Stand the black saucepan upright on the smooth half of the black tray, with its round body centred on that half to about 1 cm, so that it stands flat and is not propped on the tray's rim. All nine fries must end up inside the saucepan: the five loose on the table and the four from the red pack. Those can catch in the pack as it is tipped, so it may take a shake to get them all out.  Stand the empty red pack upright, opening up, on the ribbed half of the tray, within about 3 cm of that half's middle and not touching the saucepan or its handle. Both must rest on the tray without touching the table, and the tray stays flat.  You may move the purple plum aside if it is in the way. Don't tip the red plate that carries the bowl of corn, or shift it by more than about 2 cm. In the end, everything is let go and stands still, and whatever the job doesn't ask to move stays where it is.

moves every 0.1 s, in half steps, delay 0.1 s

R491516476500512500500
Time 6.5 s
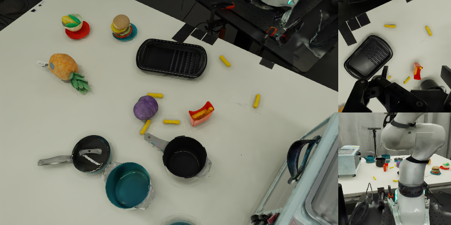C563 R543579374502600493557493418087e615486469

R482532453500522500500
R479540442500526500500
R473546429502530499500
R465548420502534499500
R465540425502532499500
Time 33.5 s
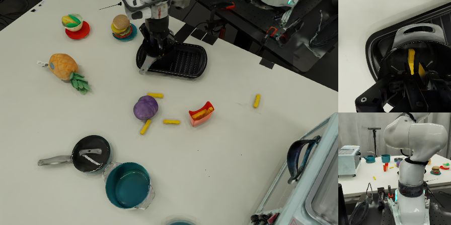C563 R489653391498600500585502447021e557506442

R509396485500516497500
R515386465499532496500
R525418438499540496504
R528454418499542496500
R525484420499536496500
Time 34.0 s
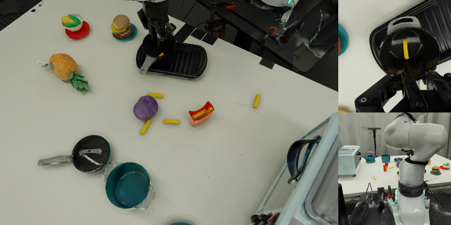C563 R490636385497600501574503433025e564501442

R518506415498536494500
R511514413498538494500
R503518422499534493500
R503526415499536493504
R503530409499538493500
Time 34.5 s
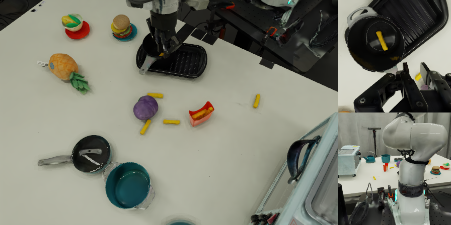C563 R494635371496600501560503420026e566501438

R501530419501534494500
R503536415501536494500
R503538409501538494500
R501538419501534494500
R501542416501536494505
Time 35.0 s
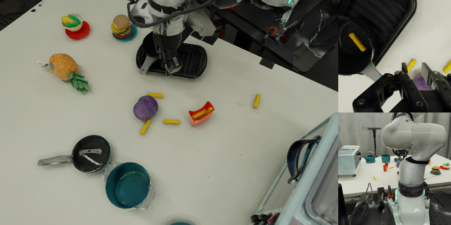C563 R497639355497600501538502408029e564507429

R501546413501538494505
R501544422501534494500
R502546418501536494500
R504546419501536492500
R502546423502534493500
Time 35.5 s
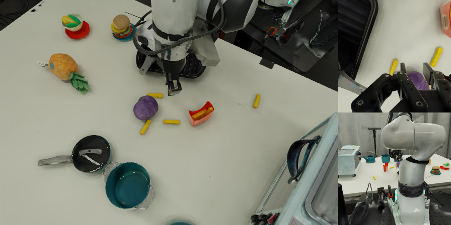C563 R499644342497600501517501401034e562514421

R499538442502524493500
R498536450501520494500
R497532456501520494500
R498530460501518494500
R498528463501516494500
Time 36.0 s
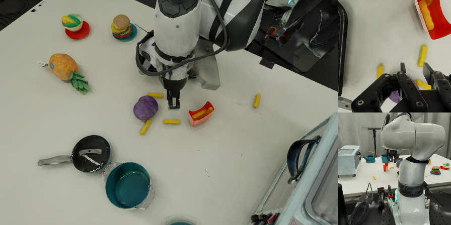C563 R500648333497600501503501400034e562519415

R499526467502514493500
R500526472502512493500
R500524472502512493500
R501524473501510494500
R501526473501510494500
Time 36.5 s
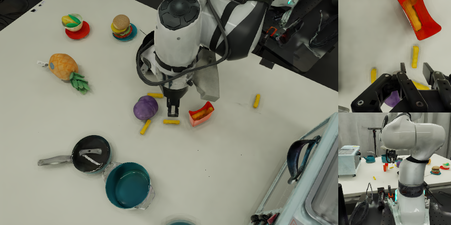C563 R500650328497600501497501400034e562522412

R502524480501508494500
R499522486502506493500
R498518491502504493500
R498516491502504493500
R499516493501502494500
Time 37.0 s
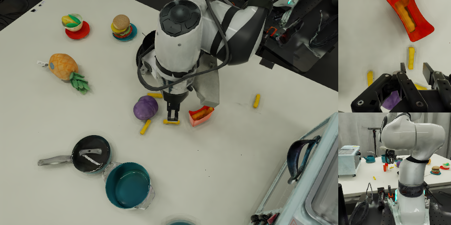C563 R500650327497600501494501400034e562524411

R499516493501502494500
R501516494
R499512496
R499506496
hold
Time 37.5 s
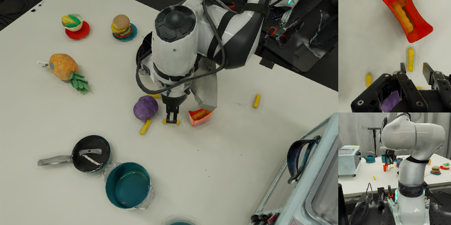C563 R500653326499600502492501400034e561526410

hold
R501496502
R501498504
R501498504
R501498504
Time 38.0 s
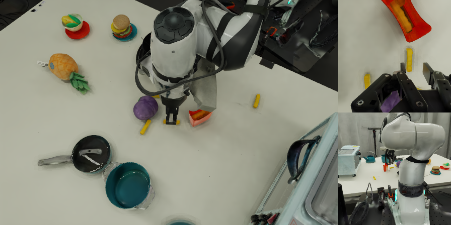C563 R500653326500600501493501400034e561527410

R503498503
R503498503
R503498503
R503498503
R503498503
R503498503
R503498503
R503498503
R503498503
R503498503
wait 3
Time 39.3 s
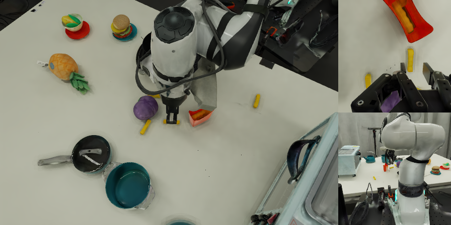C563 R500653326500600502493502400034e561526410

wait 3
R495526497
R491550495
R486562493
R485566489
R486556486
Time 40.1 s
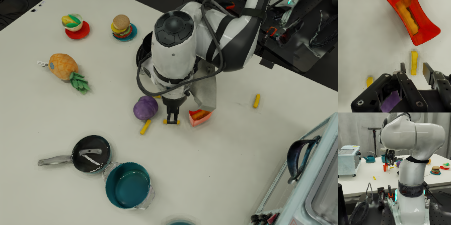C563 R501657328501600503493503400034e560528409

R485544481
R486530483
R486522483
R486518483
R486516483
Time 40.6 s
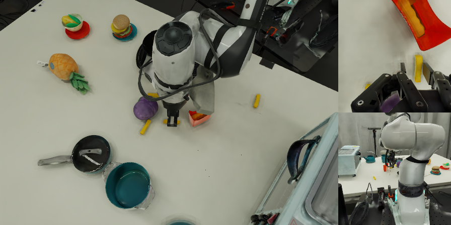C563 R501662328501600503493503400034e559531408

R486514483
R486514483
R486514483497500503466
R489514486498500501466
R493510488498500501469
R495506491498500501479
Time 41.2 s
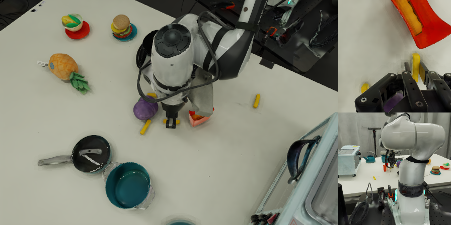C563 R500663327500600502493502400011e559532408

R495470512500494500489
R495440532500488500490
R492414563500480500490
R495394592502474499490
R501388618503470497490
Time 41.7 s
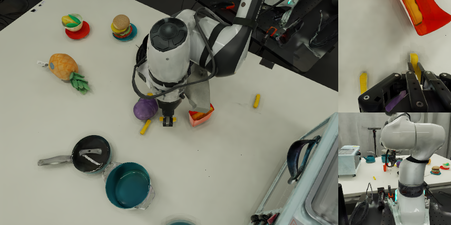C563 R495657329498600500501500400010e559528411

R510390632505468496490
R520406631503468495490
R524420627503470495490
R528436614503474495490
R529448611505476496490
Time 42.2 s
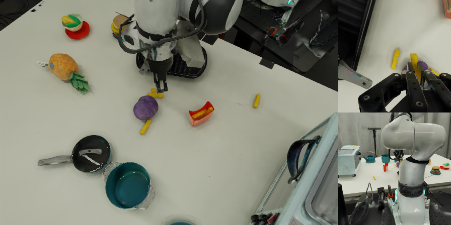C563 R490642348498600500520500402010e560514423

R526456611505474496490
R525462603503476497490
R519466606502476499490
R516472608500476497490
R517476603499478498490
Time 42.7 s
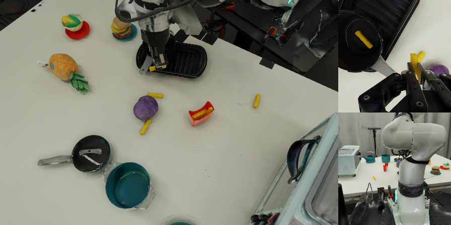C563 R489638363499600501533502406010e562507431

R517480603499476498490
R515482604499476498490
R517484597500478500490
R518506589500480500490
R520528582500482500490
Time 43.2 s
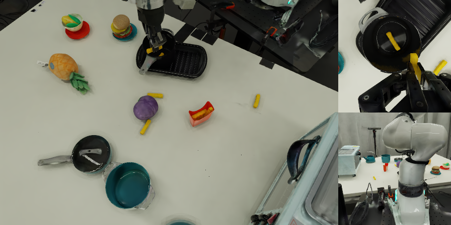C563 R486637380499600501546502411010e564503438

R522530565499486498490
R523542543500492500490
R520546525
R520550512
R516546510
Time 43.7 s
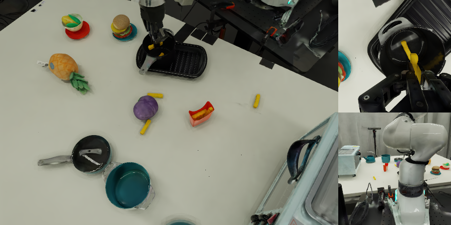C563 R487644388499600501552501414010e562503440

R513532510
R512524511
R512518511
R513516513
R513518513
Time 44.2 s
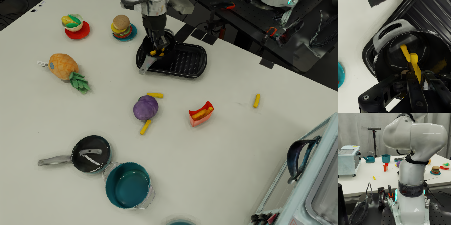C563 R488651388500600500551500414010e558506438

R513518513
R514518514
R515516511
R515508511
R513502510
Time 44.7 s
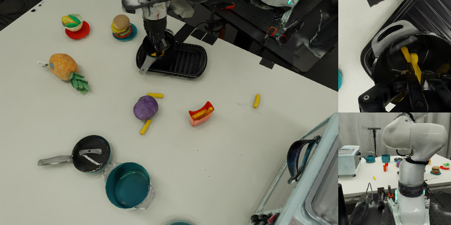C563 R488654389500600500552500414010e557508438

R512498511
R512496511
R512496511
R512496511
R513496510
R512494508
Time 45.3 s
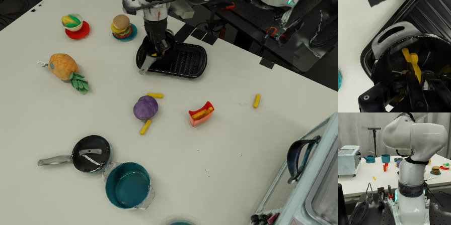C563 R489655390500600501553501415010e557508438

R508492506
R505490503
R504492502
R501496502
hold
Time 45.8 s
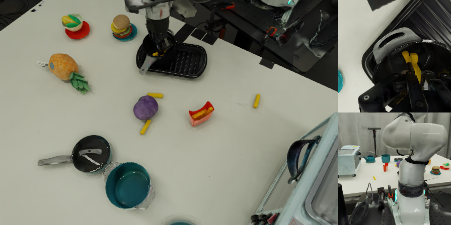C563 R490654390499600501553502415010e558507438

hold
hold
hold
R499502498499500498514
R499502498499500498511
R499498498499500498511
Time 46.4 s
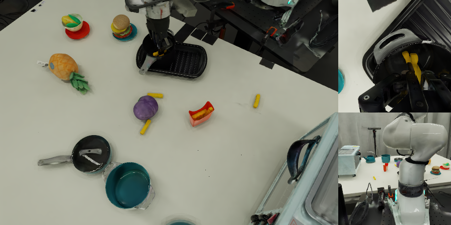C563 R490654391499600501552502415019e558506438

R499496498
R499456498
R499416498499498498500
R523394487499490498500
R551384477500484497500
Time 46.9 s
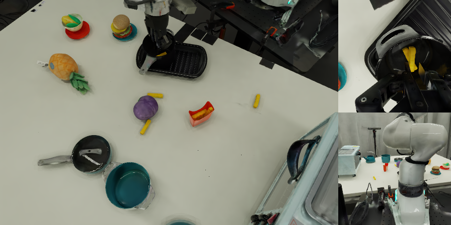C563 R488647390497600501553502415021e562504439

R580416468501480494500
R597450464501478494500
R596478468499480493500
R596494468499480493505
R593498465501480494506
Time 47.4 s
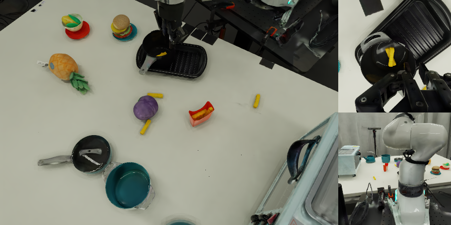C563 R501637383497600501561503421021e571497441

R583496466499482496500
R584496460497480497500
R584498457496482498500
R576498461497484500500
R581502460497484500500
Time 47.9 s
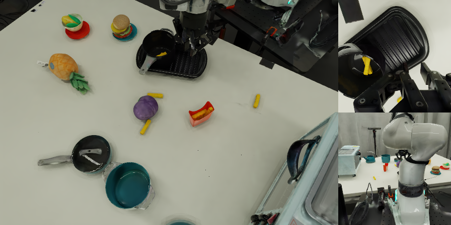C563 R516638376499600502570502429026e576495440

R581506457497484500500
R576506461497484500500
R576510461497484500505
R575512459498484501505
R569514461498486501500
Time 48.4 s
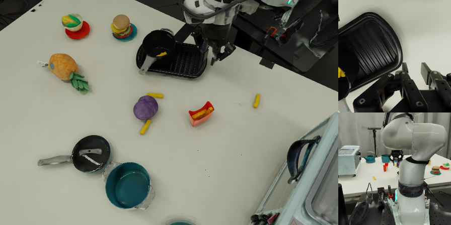C563 R533640367500600501578501437032e580495438

R572516459498484501500
R575520456497484500500
R569522459497486500500
R571528455499484498500
R573530453499484498500
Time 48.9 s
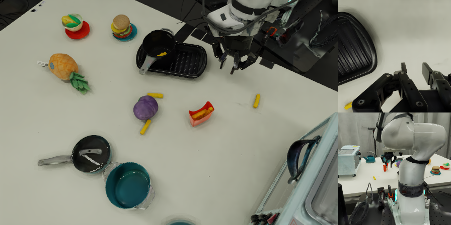C563 R547643361499600501584502446032e582495435

R570530453499486498500
R573532450499486498505
R570530450499484498505
R566528451499486498500
R544522459499490498500
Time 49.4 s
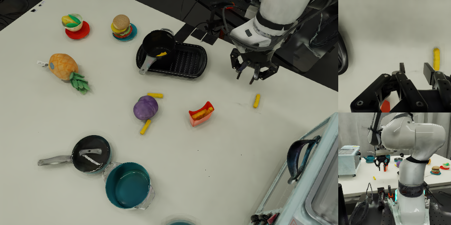C563 R561648354498600501589502455037e583497430

R535520461499492498500
R529518463499492498500
R529516463499494498500
R528516464497494497500
R525514467
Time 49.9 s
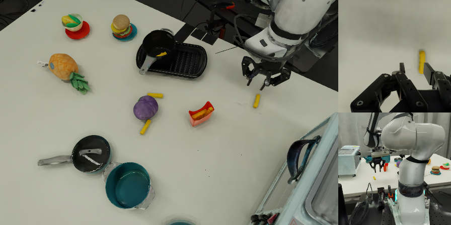C563 R568650351498600501591502459037e583498427

R520514471499496498500
R518512472
R517512473499496498500
R517512473
R513510474
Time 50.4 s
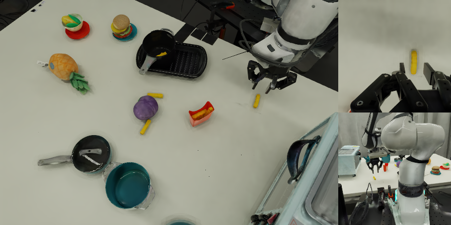C563 R571651349498600501592502462037e584499425

R508510478
R504508479
R502506480
R500506482
R502506483
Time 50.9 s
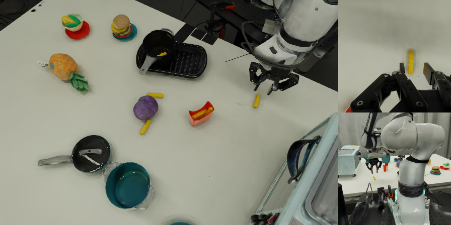C563 R572651348499600501592502462037e583500424

R501506486
R502506490
R502504493
hold
hold
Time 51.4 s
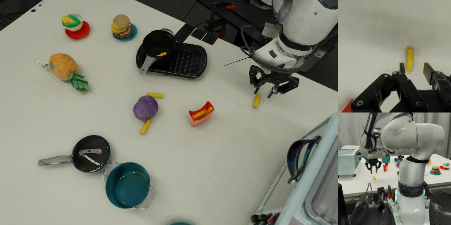C563 R572652346499600501592501462037e583501423

hold
R500496503
R500496503
R500496503
R498498504
R498498504
R498498504
R498498504
R498498504
R498498504
R500498503
R500498503
R500498503
R500498503
R501498502
R500522500500496500500
R499548498
R499560496500496500500
R496568493500496500500
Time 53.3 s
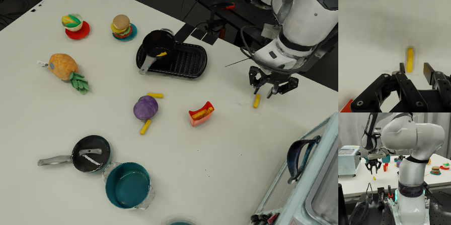C563 R572654346499600500593501463037e582502422

R500560490
R500548487
R500534487
R498526488
R495520488
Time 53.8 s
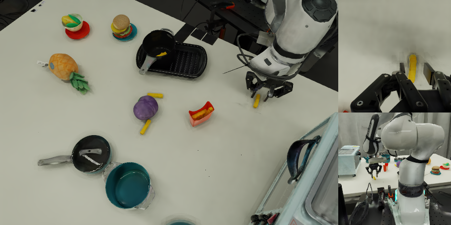C563 R573661347499600500594501465037e579505418

R495518488
R495516488
R497516487
R497516487500500500463
R497516487500500500463
R498514488500500500466
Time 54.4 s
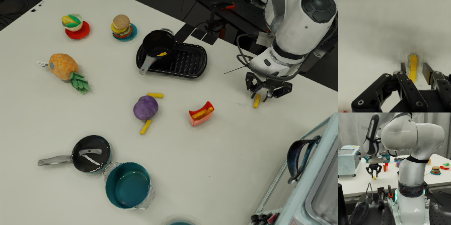C563 R572662347499600500594501465023e579506417

R498510491500500500476
R481480505500504500486
R466450518500508500490
R438430535502512499490
R419412553502514499490
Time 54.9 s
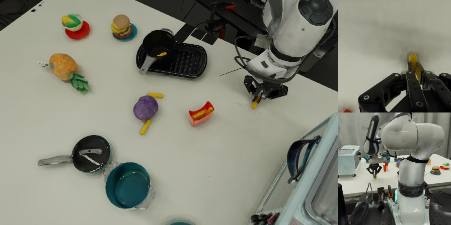C563 R569661346499600499593501463010e579506418

R411404571504514499490
R412402582504514499490
R423412583504512499490
R435422579505510496490
R452434571505508496490
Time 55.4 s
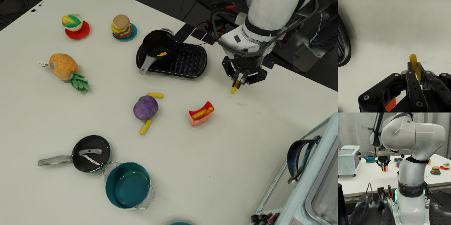C563 R550648353498600498588501452010e579499429

R452444568505508496490
R449448567505508496490
R452454565505506496490
R446458567505506496490
R441462567505508496490
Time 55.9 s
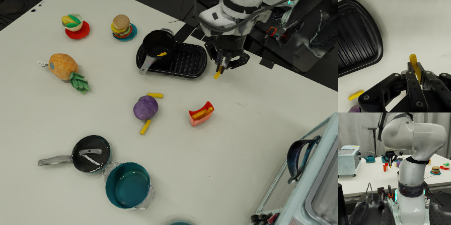C563 R537640361497600499583502445010e580495436

R445466563503508495490
R440470562503508495490
R436474560503508495490
R441476554503508495490
R438480554503508495490
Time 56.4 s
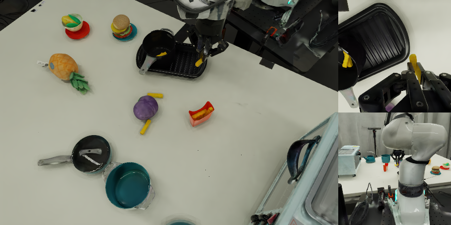C563 R523637370497600500579502438010e579494439

R437484552502508493490
R441488548502506493490
R437492549501508492490
R434496549501508492490
R439498545501508492490
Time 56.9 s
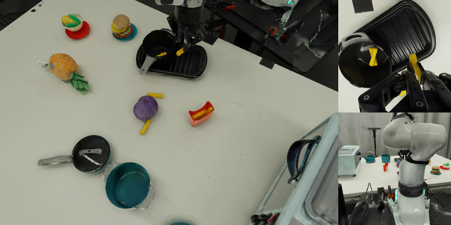C563 R509635379496600500574503433010e576495442

R436498545499508493490
R435498543499508493490
R439496539501506492490
R442516537501506492490
R445534534500504490490
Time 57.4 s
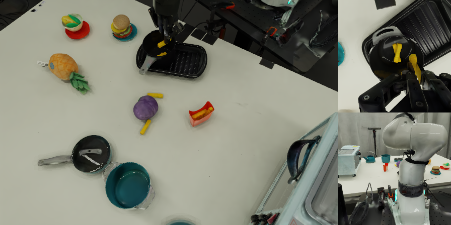C563 R493636387495600501568504427010e569498442

R462538526498502491490
R480548516498500491490
R494550505498498494490
R500548497496498495490
R502542496497496497490
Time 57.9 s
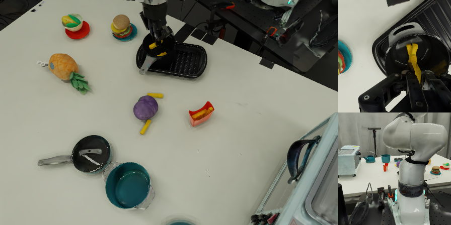C563 R488644391498600502566503425010e563502441

R500528497
R500520500
R500516500
R501514502
R504514502
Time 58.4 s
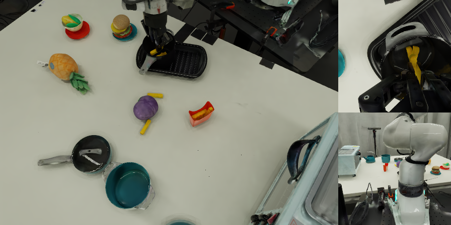C563 R488651391499600502566502425010e559506439

R504514502
R504514502
R503512503
R503506503
hold
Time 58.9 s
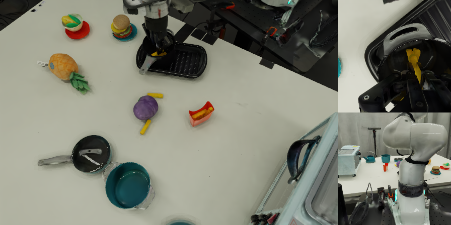C563 R489654391499600502566502425010e558507438

R501496502
R501494502
R501494502
R501494502
R501494502
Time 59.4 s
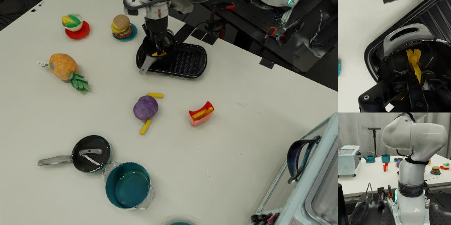C563 R489654391499600501567502425010e557507438

R501494502
R503494503
R503494503
R503494503
R503496503
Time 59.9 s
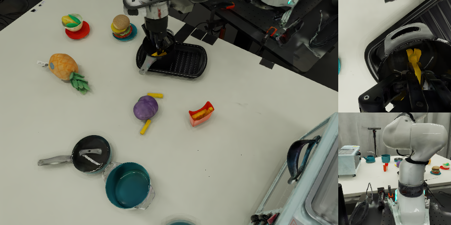C563 R488654391499600501567502426010e557507438

R503496503
R505498503
R505500503
R505500503
R507500502
R506500501
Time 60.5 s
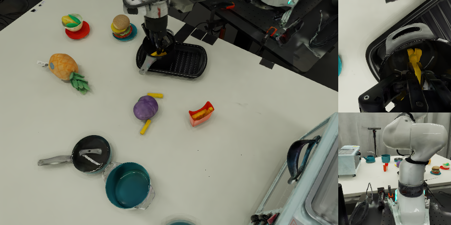C563 R488654391499600501567502426010e558507438

hold
hold
hold
hold
R500500497499500498514
R500500497499500498511
